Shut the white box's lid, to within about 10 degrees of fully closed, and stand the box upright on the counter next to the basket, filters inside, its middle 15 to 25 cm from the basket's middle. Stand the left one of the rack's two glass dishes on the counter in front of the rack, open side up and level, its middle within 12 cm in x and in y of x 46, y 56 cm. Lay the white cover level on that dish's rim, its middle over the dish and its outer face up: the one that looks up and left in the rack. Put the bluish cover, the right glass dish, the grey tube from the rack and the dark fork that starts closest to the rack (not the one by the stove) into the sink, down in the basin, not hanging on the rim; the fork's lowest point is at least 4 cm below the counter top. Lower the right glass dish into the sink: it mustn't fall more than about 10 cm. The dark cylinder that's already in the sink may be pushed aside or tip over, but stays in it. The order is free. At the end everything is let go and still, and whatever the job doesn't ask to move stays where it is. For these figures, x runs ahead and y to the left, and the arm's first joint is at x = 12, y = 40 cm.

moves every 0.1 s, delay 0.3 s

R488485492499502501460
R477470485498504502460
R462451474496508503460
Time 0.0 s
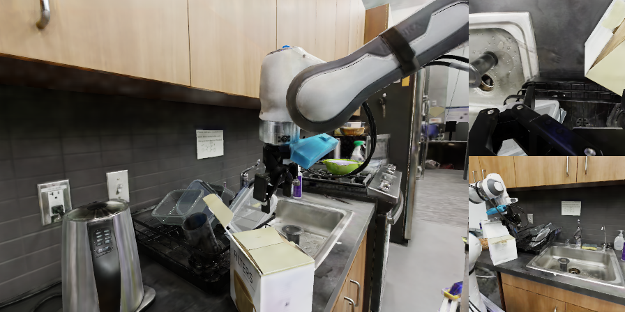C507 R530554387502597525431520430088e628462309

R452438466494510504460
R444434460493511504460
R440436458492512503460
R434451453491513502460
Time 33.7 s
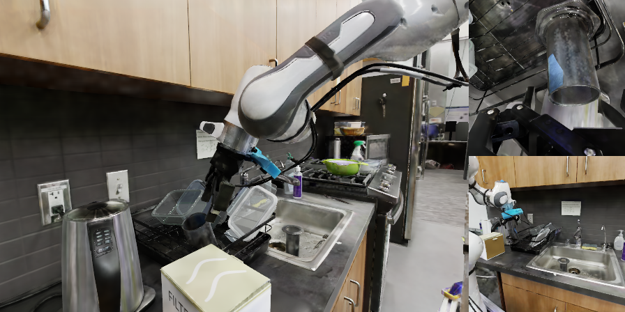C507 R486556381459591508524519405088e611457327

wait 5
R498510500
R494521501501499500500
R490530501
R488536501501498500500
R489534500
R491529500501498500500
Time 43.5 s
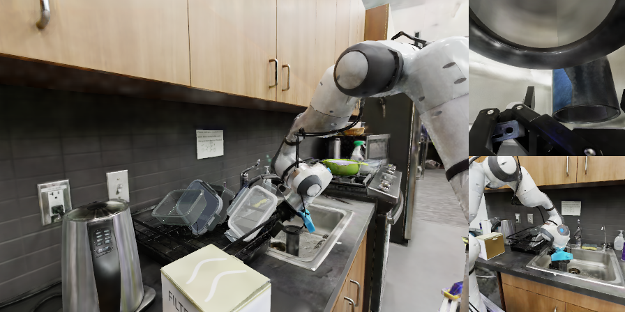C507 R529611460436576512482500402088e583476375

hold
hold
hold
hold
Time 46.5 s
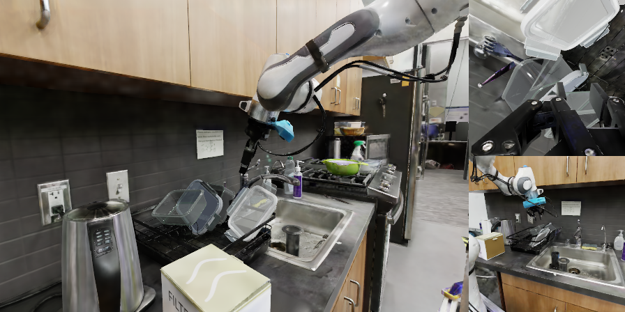C507 R508540430471592528477522405032e612457333

R421538496515507500500
R421544501515507502500
R426549507515506504500
R429551509514505505500
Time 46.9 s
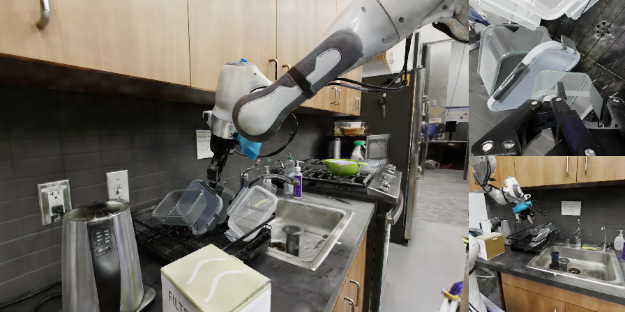C507 R486548420478588543474537411032e600459339

R441544510512504505500
R451537511511504504500
R469521512509504502500
R483508511507504501500
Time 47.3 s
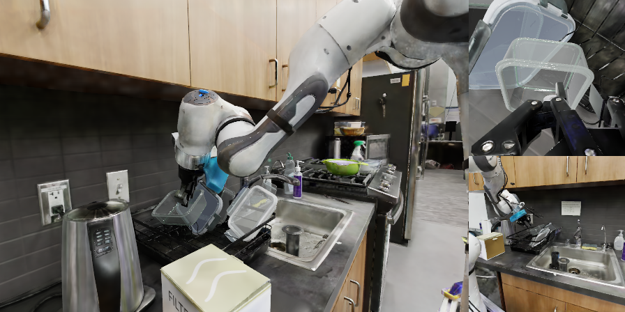C507 R465562419477580555470549418032e585464352

R493499510505504500500
R499495509505504500500
R502496508505504500500
R503498507505503499500
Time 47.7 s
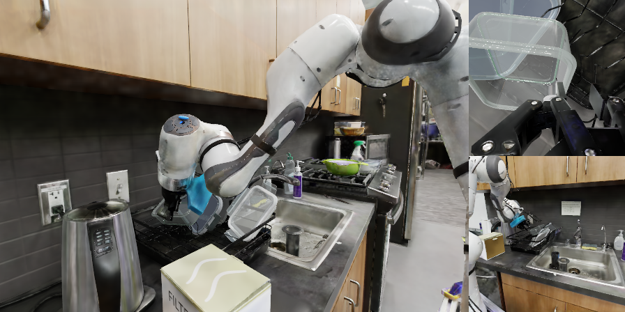C507 R455570419475577559469551420032e575471358

R503500504503502499500
R502500502
hold
hold
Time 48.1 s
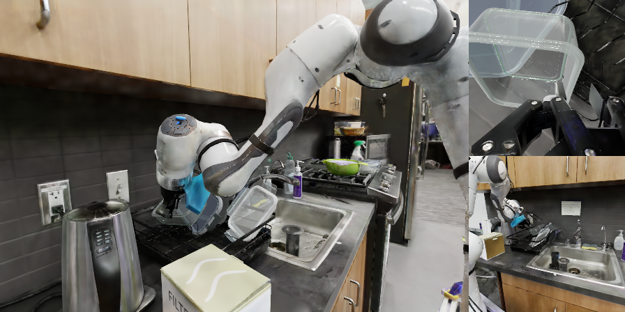C507 R455569421476575562467554422032e575471358

hold
hold
hold
hold
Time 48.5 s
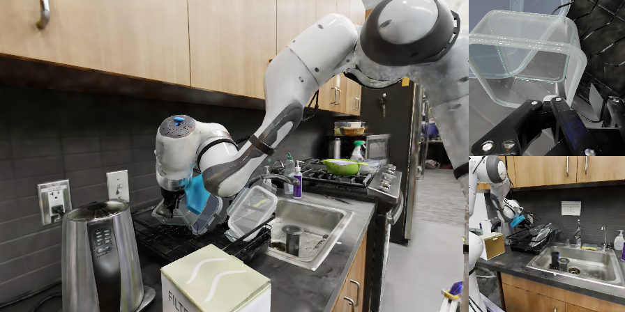C507 R455569421477574563466555423032e574471358

R497509506501500500500
R494517512502500501500
R491523517
R488527518502499501500
R487523516
R487519512
R489511506499498502500
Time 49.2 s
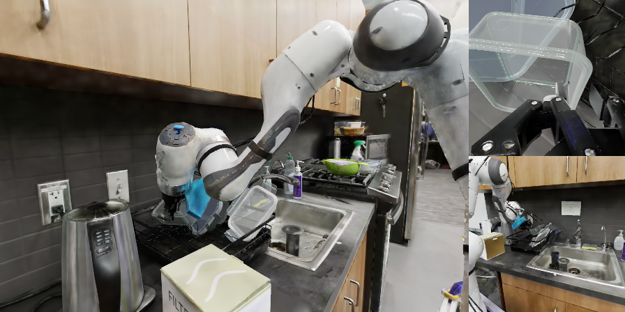C507 R455573425477572565466557425032e572473359

R491505502499498502500
R493501500499498503500
R495499498499498502500
R496499498499498502468
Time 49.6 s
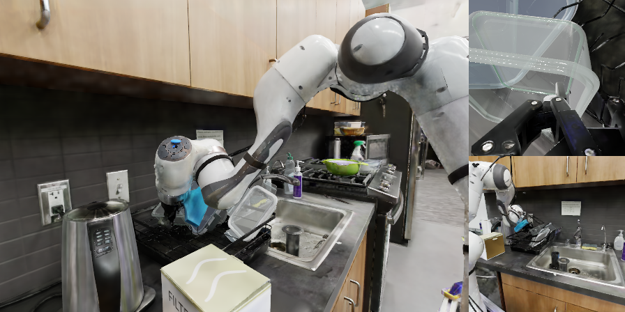C507 R453578429478572566466558426032e568477362

R496500498499498502468
R498500499499498502471
R499500499499499501481
R500501499499500500490
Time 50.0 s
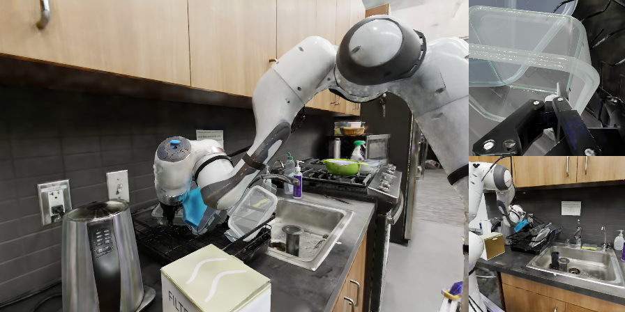C507 R452578429477571566466558426024e568477363

R501501498499500500492
R501501498499500500492
R501501498499500500492
R501501498
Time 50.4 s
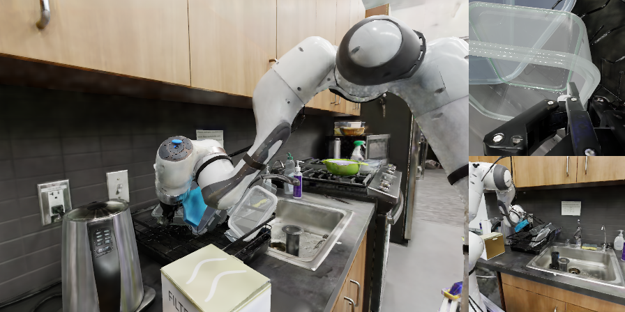C507 R452578429475571566466557425008e568477363

R501501498
R501501498
R501501498
R497491494
R494480490
R499467482
R504454475
R512447470
R523444469503499498493
R530447477504500497493
R534451484505501496493
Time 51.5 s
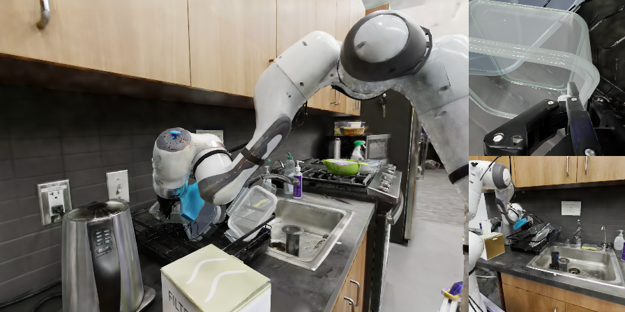C507 R450573425474573563465554423008e570475361

R529463493505501496493
R523473498505501496493
R518481502504501496493
R514485503504501496493
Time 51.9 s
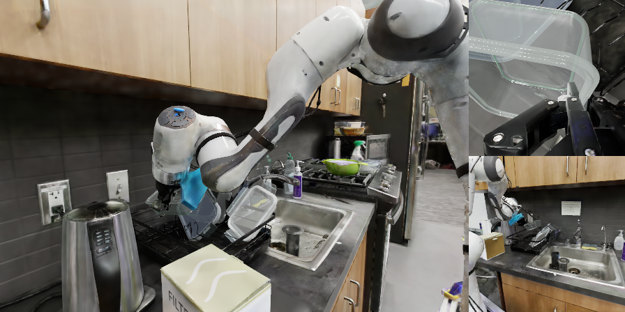C507 R453562417472573562465553422008e576469355

R512485505504501496493
R511483505504501496493
R509484504503501497493
R507487502502501498493
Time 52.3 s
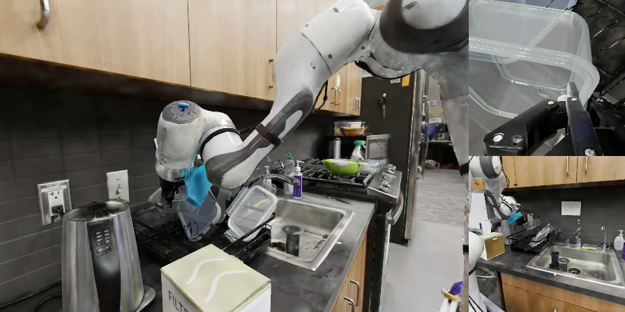C507 R455561416472573563466553423008e579467353

R504493500
R502499500
R500503500
R499504500
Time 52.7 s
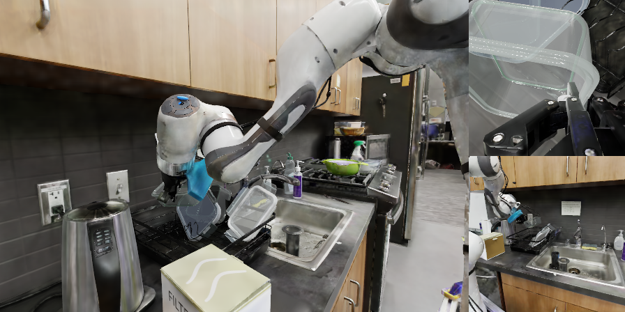C507 R458556417475572565466557425008e580466352

R498503501
R497501501
R497501500
R497501500
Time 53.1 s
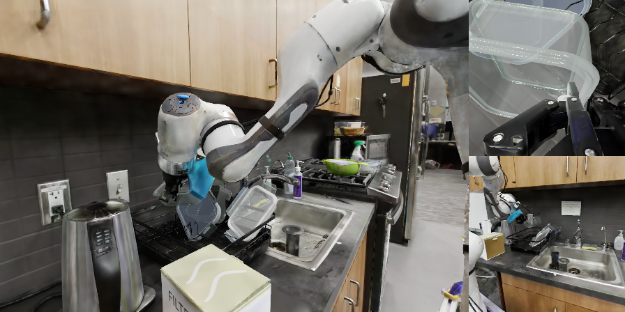C507 R459556417476572565467557425008e581466351

R497501500
R497501501
R497501501
R512494490495496496493
R528488480489493492493
R546478470484490488493
R561468463482488486493
R575463457481485484493
R584462452480484482493
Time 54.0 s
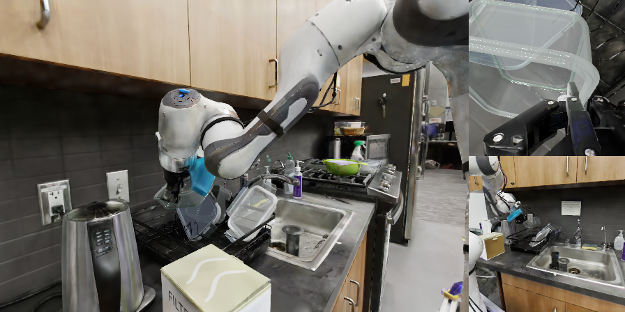C507 R461557414478578558472552419008e584465350

R589468448479481485493
R590474447478479488493
R591483448477477494493
R591490449476476499493
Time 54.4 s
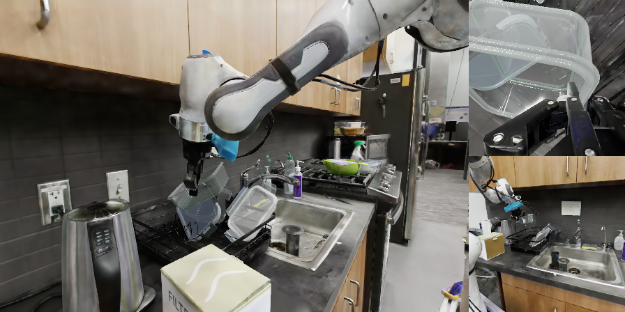C507 R479548401486593534493534406008e597459339

R589499448475475505493
R587505447475475510493
R585513446475474515493
R583517445474473518493
